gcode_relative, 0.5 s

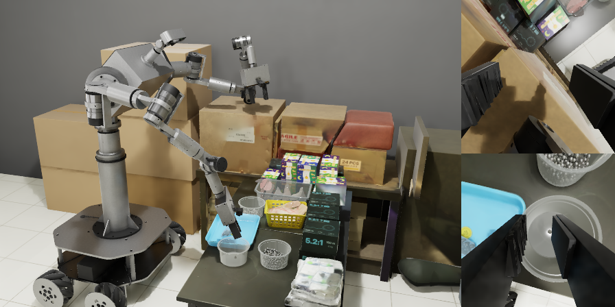R 525 -316 101, 34 13 -93, 36 -93 0, 26. L 379 441 432, 21 -3 -98, -61 -79 -11, 72. Camera 997 -1675 938, -32 88 -34, 94 34 0

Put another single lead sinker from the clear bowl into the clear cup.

T1 G91 G1 X-48.3 Y131.5 Z8.0 A1.8 B-4.6 C13.6 S25.9
